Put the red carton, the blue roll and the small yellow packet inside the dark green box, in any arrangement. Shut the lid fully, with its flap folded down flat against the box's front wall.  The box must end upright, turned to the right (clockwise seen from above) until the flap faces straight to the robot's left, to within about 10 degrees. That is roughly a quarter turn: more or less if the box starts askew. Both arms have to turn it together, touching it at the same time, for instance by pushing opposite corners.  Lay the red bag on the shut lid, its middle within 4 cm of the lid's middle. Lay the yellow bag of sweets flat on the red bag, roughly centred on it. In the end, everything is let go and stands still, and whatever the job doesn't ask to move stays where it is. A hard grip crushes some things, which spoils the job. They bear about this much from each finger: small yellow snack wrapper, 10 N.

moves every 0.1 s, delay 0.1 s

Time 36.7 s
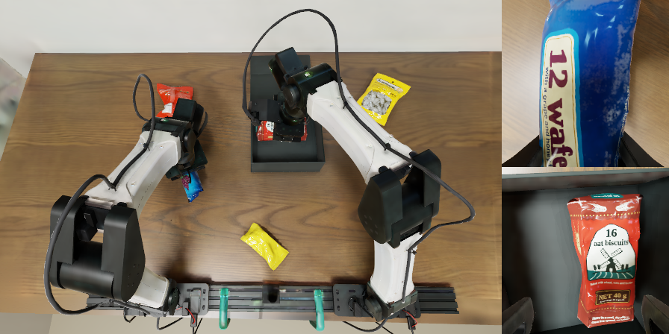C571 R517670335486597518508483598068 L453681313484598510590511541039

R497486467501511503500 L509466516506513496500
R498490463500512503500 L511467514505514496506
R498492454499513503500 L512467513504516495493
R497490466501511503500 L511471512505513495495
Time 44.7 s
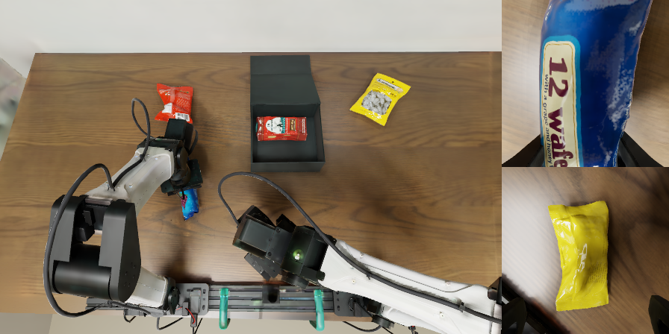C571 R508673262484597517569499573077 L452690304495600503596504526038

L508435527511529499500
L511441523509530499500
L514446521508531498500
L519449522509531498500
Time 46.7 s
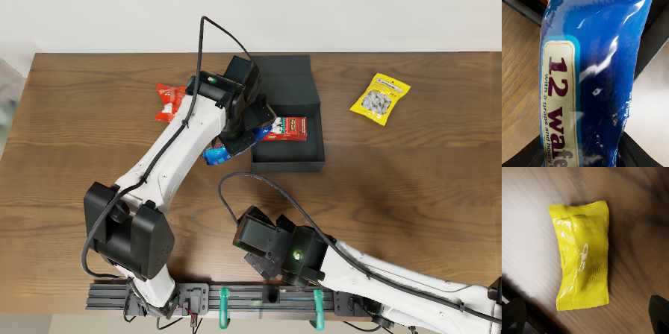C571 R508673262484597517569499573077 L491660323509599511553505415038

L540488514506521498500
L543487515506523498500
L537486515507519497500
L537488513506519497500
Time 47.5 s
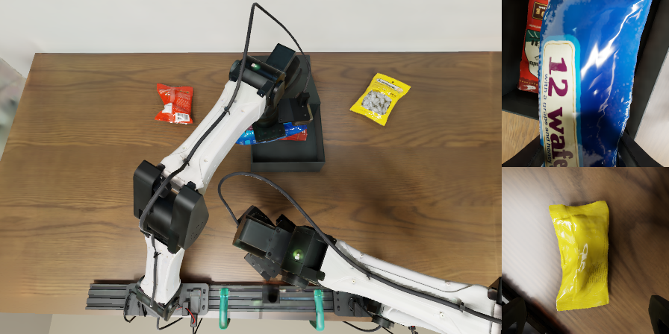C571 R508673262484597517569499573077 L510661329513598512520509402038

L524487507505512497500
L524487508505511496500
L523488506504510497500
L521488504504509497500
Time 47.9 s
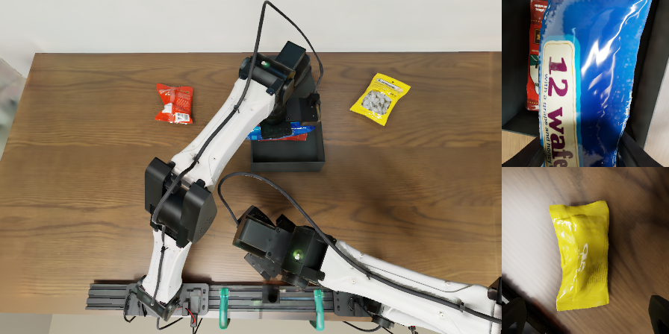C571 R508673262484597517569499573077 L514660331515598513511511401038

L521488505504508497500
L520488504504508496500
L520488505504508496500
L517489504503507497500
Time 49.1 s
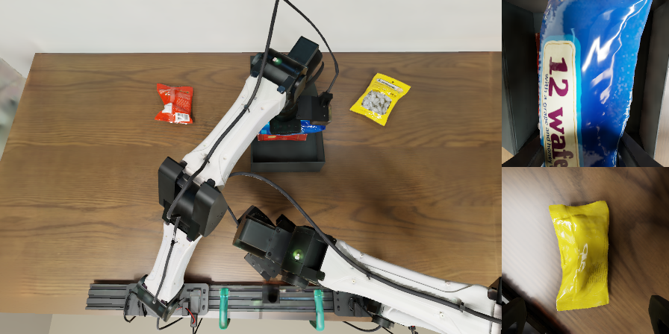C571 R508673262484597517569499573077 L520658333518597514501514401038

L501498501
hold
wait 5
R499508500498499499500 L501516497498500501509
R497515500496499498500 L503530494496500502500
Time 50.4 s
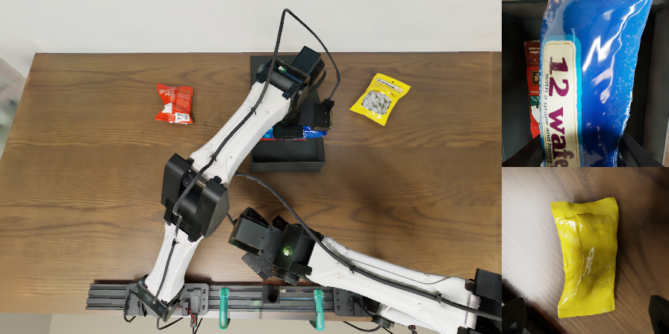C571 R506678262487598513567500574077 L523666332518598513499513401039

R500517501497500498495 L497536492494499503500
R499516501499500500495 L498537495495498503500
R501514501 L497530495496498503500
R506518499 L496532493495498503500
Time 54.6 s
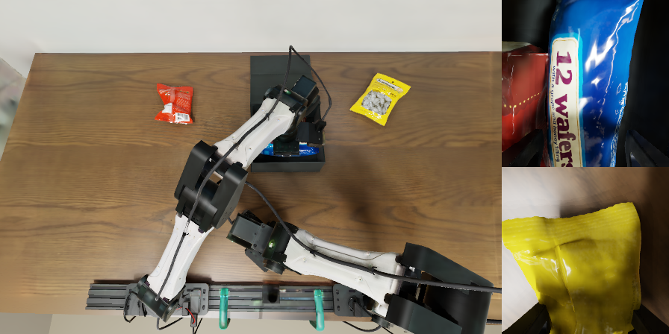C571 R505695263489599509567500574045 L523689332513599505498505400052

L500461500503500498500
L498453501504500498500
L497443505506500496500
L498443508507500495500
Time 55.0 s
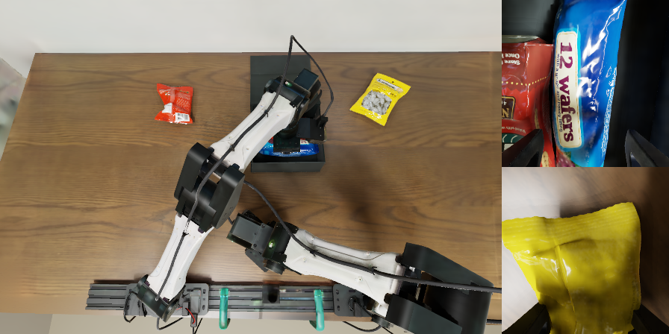C571 R505695263489599509567500574045 L522683332512599504499504400052

R499484501500498500500 L495450510507495492500
R499470501500496500500 L493456511506490488500
R493470504502496503500 L495465507505491490500
R486462513504492507500 L493472503502490490500
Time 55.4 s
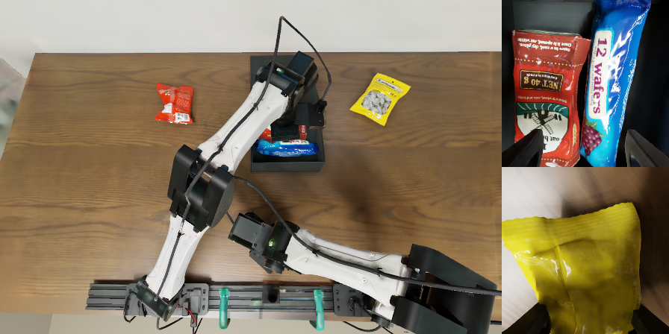C571 R508692262495600507566499575045 L521673337518598510506509401052

R492459516502488505500 L494479501500489490500
R494454518502485505500 L492482501499488489500
R492456526503483506500 L489481504499487489500
R494461532503481506500 L489479505499487488500
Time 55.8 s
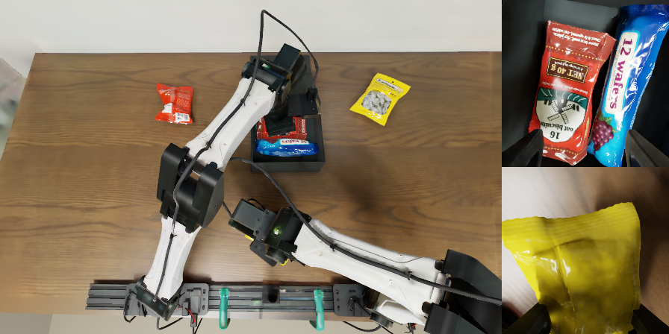C571 R509681266493600506560499580045 L518671340525596513519508402052

R498467536503481505500 L491478504500487488500
R500474538503481504500 L491479504499487488500
R500481540502481503500 L491479503498487487500
R501487541502481502500 L491480504498488487500
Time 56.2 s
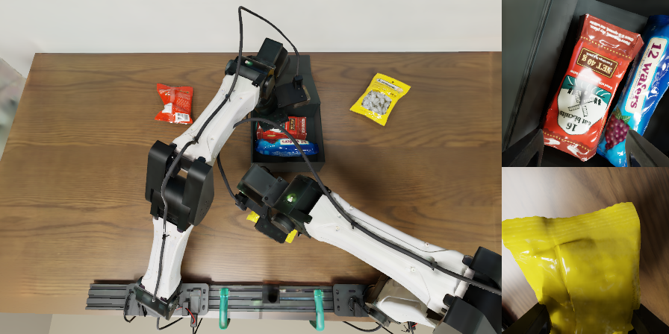C571 R511671278489599506548500588045 L514671345532593516534504406052

R502493541501481501500 L490480504498488487500
R503495542501481501500 L491479504498488487500
R503496543501482502500 L492479503498488487500
R503497543501482502500 L492478503498488486500
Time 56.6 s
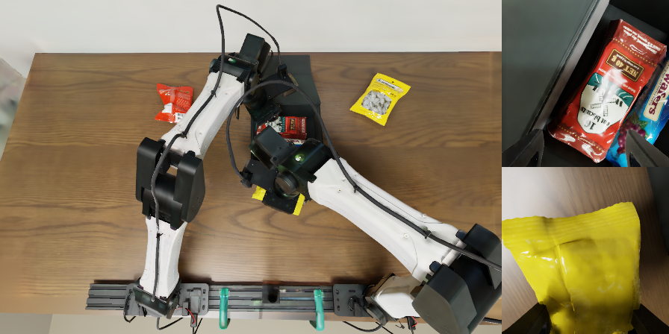C571 R514669292489599505536500593045 L510670350540590519547497412052

R503497542501482502500 L492478503497489486500
R502497542502482502500 L492478503497489486500
R503497543502483502500 L492479504497489486500
R503496543501483502500 L493480503496489486500
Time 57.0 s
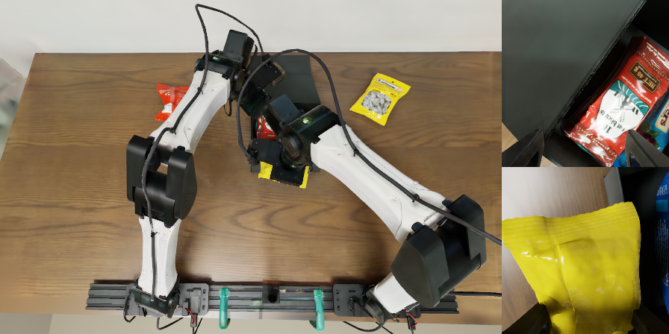C571 R517668306488599503523499597045 L507669355548585522558488419052

R504497543501484502500 L493480503495490486500
R503498544502483503500 L491480505495489485500
R504498544502483502500 L490482507494488483500
R501499533501486502500 L493485504495491486500
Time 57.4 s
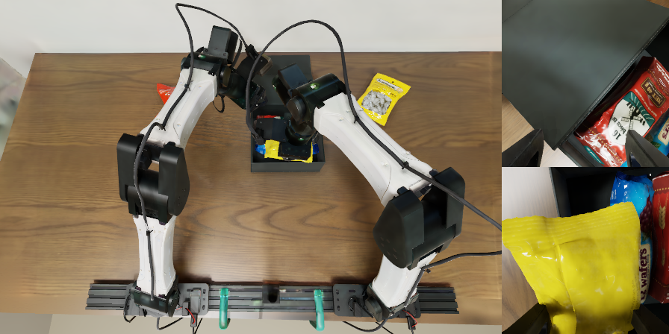C571 R521667320487599502510499599045 L503667360556579526566477428052

R497501519501490502500 L493489503492490485500
R494501507501494502500 L493491505491490484500
R494501503500496502500 L491494507489488481500
R494501503500498502500 L489498509487487480500
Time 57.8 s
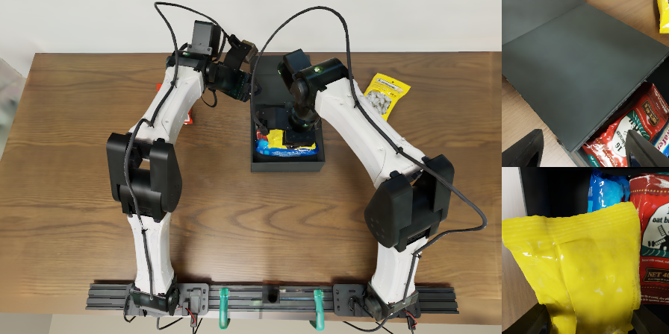C571 R522667326487599502502499600044 L499663365563571530570464438052

R494501503 L491506507485488480500
R494501503 L493513505483489479500
R495501502 L496516502482490479500
R497502501 L496517500481490478500
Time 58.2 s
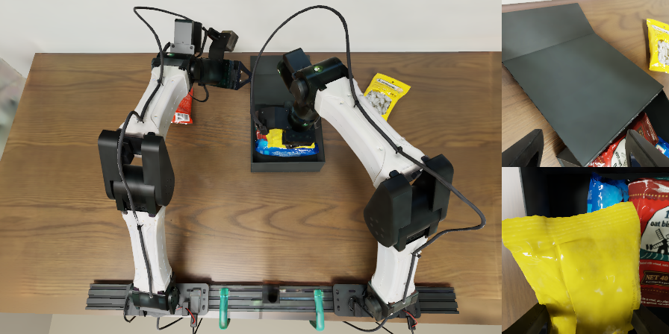C571 R522666326486599501501499600044 L494661372572560535569446452052

R498501500 L497519498480491478500
L498521497480491478500
L499524495479492478500
L500527493478493478500
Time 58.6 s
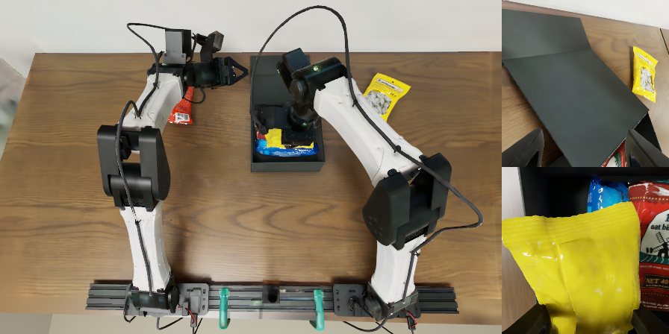C571 R521667327485599501501499600044 L491664376579548538560427467052

L501530491477494478500
L502532489476494478500
L503532488476495479500
L503531487477496481500
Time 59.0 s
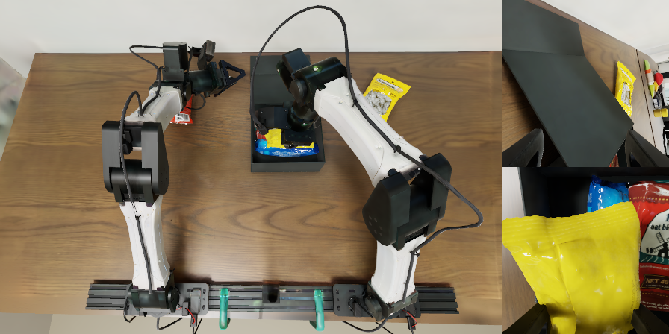C571 R521667327485599501501499600044 L490671377585535539545412481052

L503528487479497483500
L503521487483499489500
L503519488485500491500
L503516490489500492500
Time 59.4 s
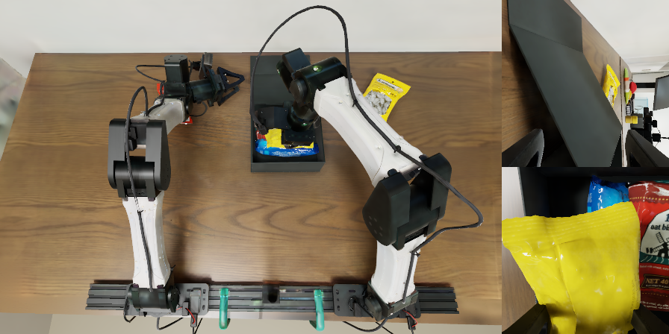C571 R521667327485599501501499600044 L491676377588527538531405496052

L502517490490500492500
L501521489488499492500
L501522489488499492500
L501521489488500493500
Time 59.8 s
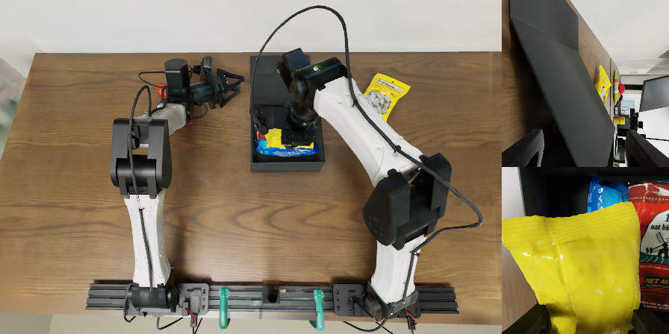C571 R521667327485599501501499600044 L491678377590522538524403500052

L502517489489500495500
L502513490492501497500
L502510491495501499500
L501509492496501499500
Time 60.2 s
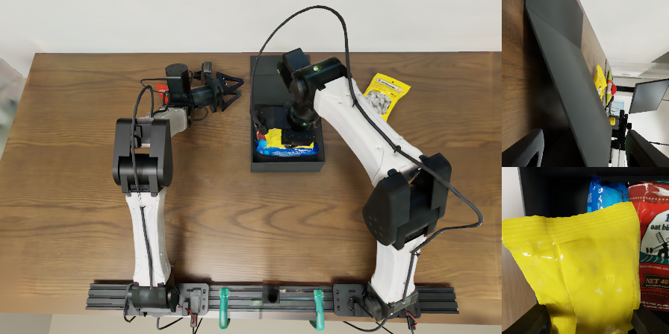C571 R521667327485599501501499600044 L491681376590520538519402507052

L501509492497501500500
L501509492
L501508493
L501505496
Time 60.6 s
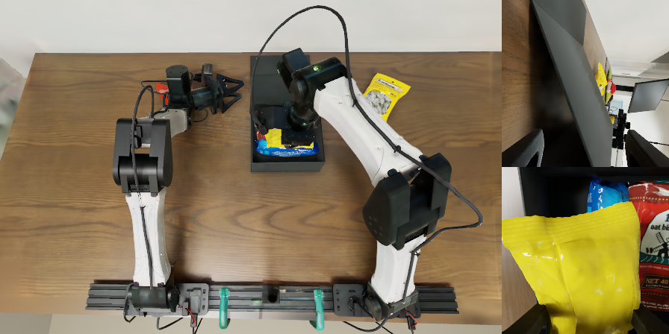C571 R521667327485599501501499600044 L491682375591521537518402510052

L501502498
hold
hold
R500513500
R500524500
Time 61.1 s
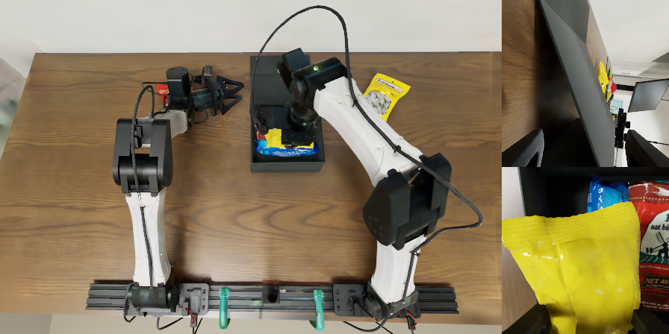C571 R521667327485599501501499600044 L491683374591521537518402510052

R502526496
R504528491496500498500
R503526493497500498500
R503526493497500498500
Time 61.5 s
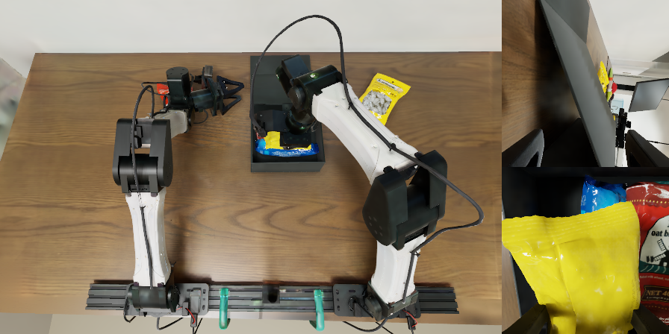C571 R521672328484599503501497600044 L491683374591521536519402510052

R504525493497500498500
R504523493497500498500
R504522493497500498500
R504521493497500498500
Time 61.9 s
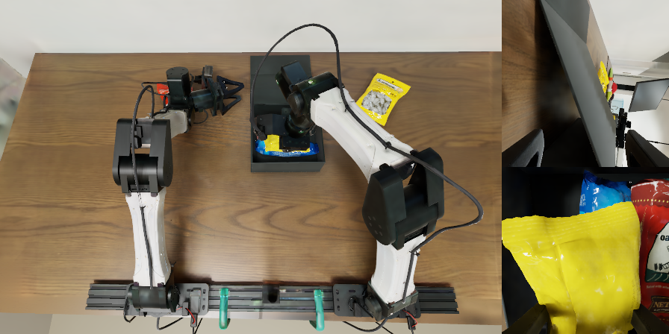C571 R521677328484599504501496600044 L491683374591521536519402510052

R504521493497500498500
R505521492496500498500
R504519492496500498500
R504516493497500498500
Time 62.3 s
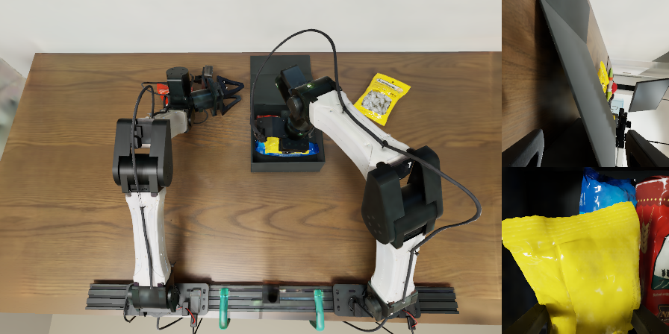C571 R521680328484599503501497600044 L491683374591521536519402510052

R504513493497500498500
R504512493497500498512
R504512493497500498512
R504512493497500498506
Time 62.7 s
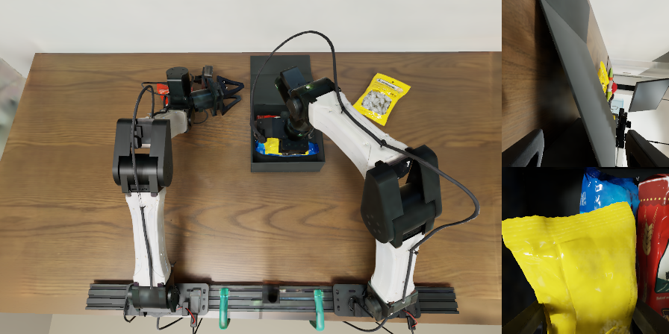C571 R521681328484599503501497600052 L491683374591521536519402510052

R504510494
R502506497
R501503499
hold
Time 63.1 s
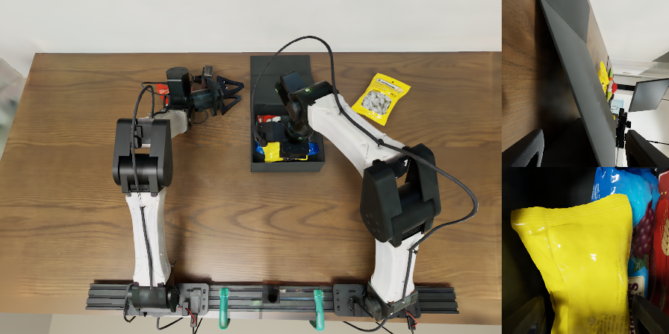C571 R521683326485599500501500600056 L491683374591521536519402510052

hold
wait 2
R500491500 L508501504
R500481500 L517503507
R501466501 L520504511
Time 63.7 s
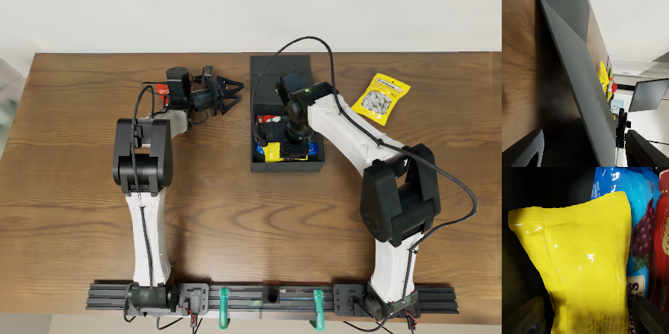C571 R522683325486599499501501600056 L491683374591521536519402510052

R499452506503500502500 L525503514
R498452509505500503500 L521498514
R504456510508503506495 L521495517503498499500
R512459508510506509495 L522495519503497499500
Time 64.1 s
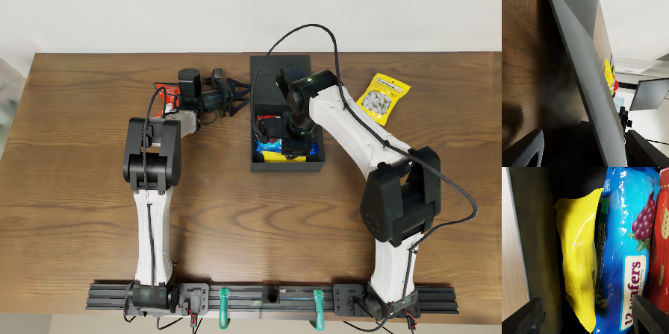C571 R523676324488599496501504600055 L498687375591522534519403512052

R526462506512511513489 L516496517502497500500
R535467503512515517491 L511496512
R538476499509516518487 L504493510502498500500
R536482497507516519491 L501493510502498500500
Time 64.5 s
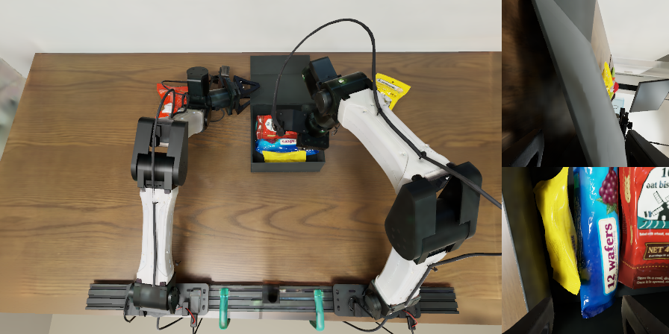C571 R532670327478597509512493599041 L503687377591522535519402511052

R534487496507516520487 L501493510
R534487496507515522491 L501494509502498500500
R534488496506514522487 L501495507
R533489497506513523491 L501498504
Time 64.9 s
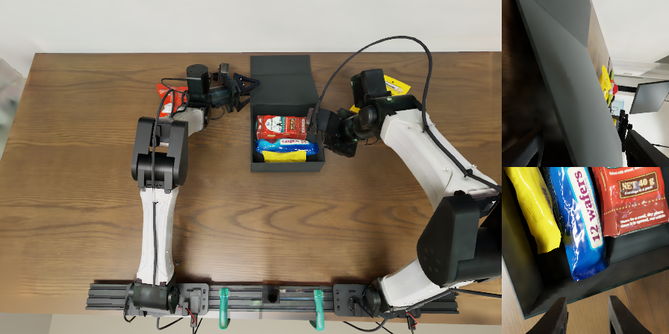C571 R547672327466591522532490594023 L503686379591521536519402510052

R519488497505508518495 L501499502
R516488497505507517492
R515487500506506516492
R518488499506506516500
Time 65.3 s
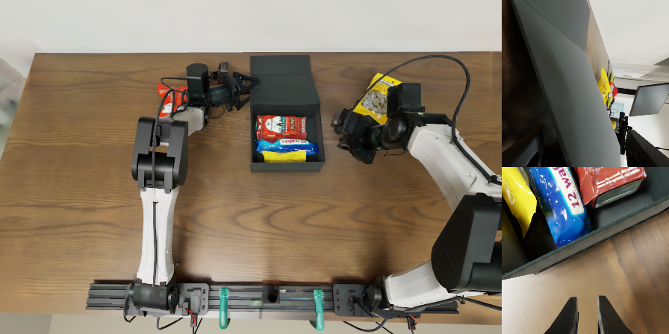C571 R557674326455585529545494589011 L502686380590521537519402510052

R511487500506504512500
R507487500506502511492
R506488500506501510492
R508489500505502509500
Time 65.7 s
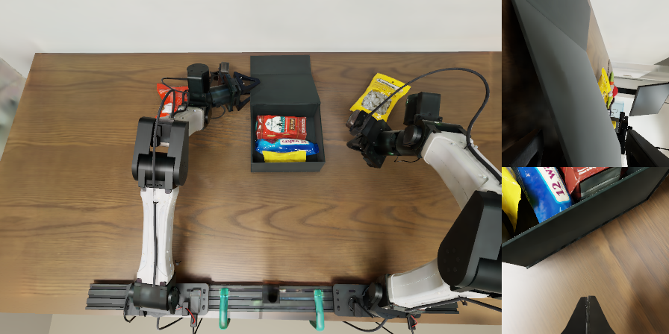C571 R563676326449579534552497585000 L503686380590521537519402510052

R507490501505502508500
R505491501504501508500
R505492500504501507500
R505493500503501507500
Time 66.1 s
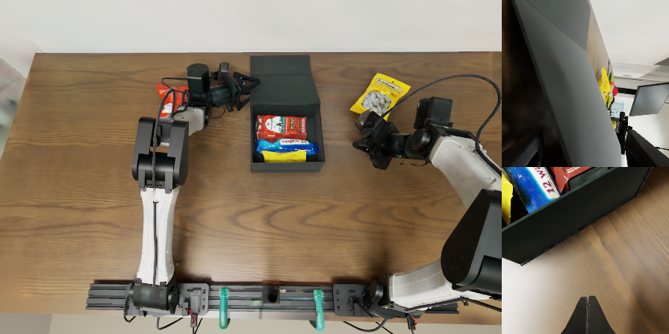C571 R566675326446575538555498583000 L503686380590521537519402510052

R505495500503501507500
R503495500502500506500
R500496500502499505500
R498495500502499504500
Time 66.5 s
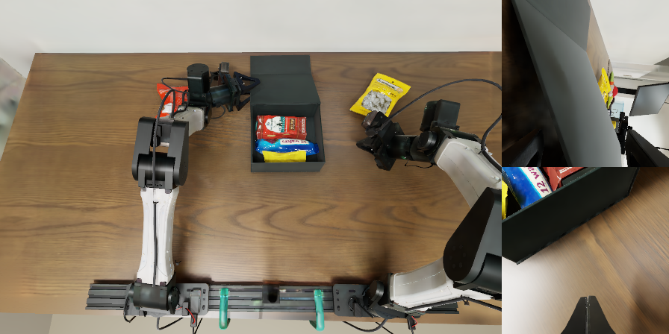C571 R568675326444573540557499582000 L503686380590521537519402510052

R498494500502499504500
R499494500502499503500
R499494500502499503500
R499495500
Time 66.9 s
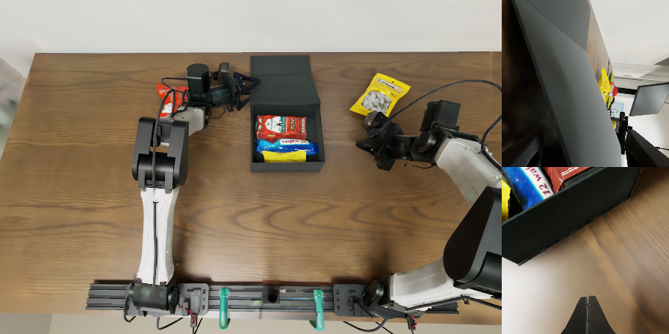C571 R568675326443572540557499582000 L503686380590521537519402510052

R499496500
R500497500
R500498500
hold
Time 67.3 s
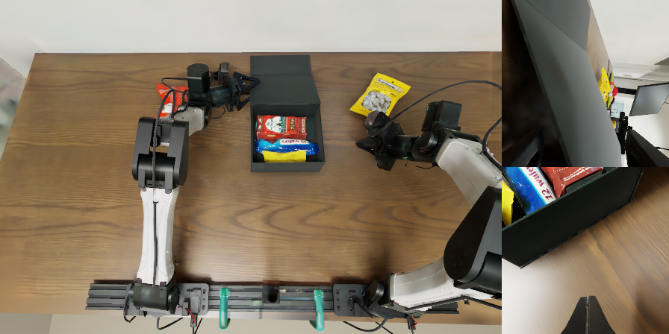C571 R568674326441570541556499583000 L503686380590521537519402510052

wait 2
L500490501503500497500
L499480502507501495500
L499476501507501494500
L498476500507502494500
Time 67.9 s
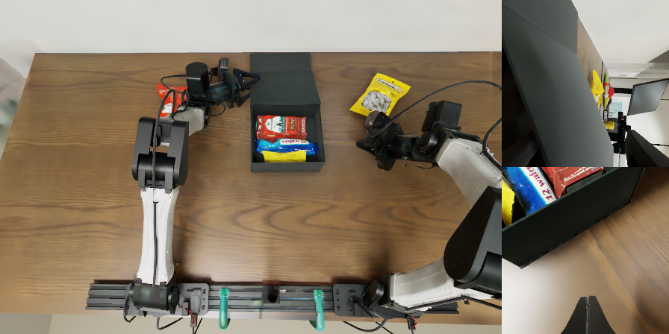C571 R568674326441570540556499583000 L503681381591515539516401502052

L497476500511503495500
L497477499516503497500
L498478498518504500500
L498478498519504502500
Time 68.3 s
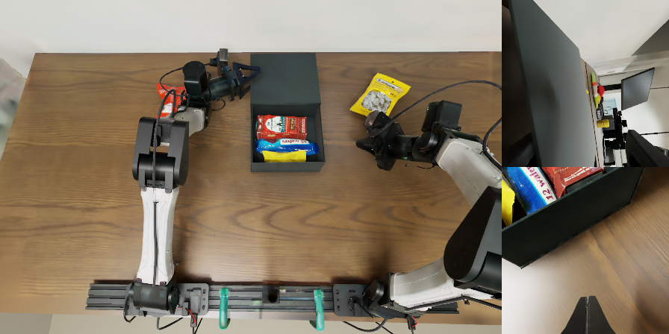C571 R568674326441570540556499583000 L504673382592504539511402484052

L498475495522506505500
L498470493525508508500
L498467490527508509500
L498459488530508509500
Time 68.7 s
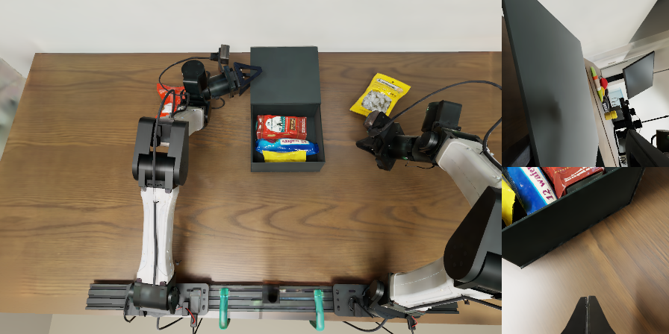C571 R568674326441570540556499583000 L504670380594502534514406468052

L498450484533506509500
L498443481534504509500
L498442477535503509495
L498448476534502509495
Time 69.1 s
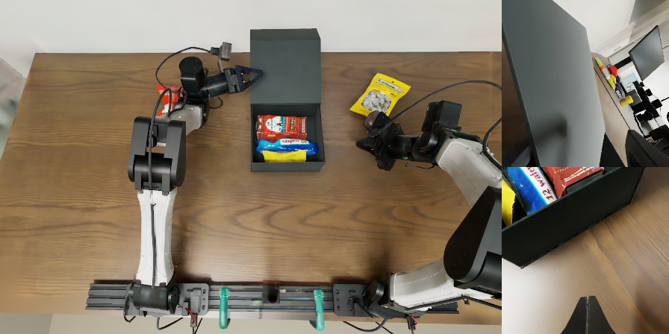C571 R568674326441570540556499583000 L505665376595502530519419445051

L498457474532502511500
L498463471531501513500
L498466469531502515500
L498468468532503516500
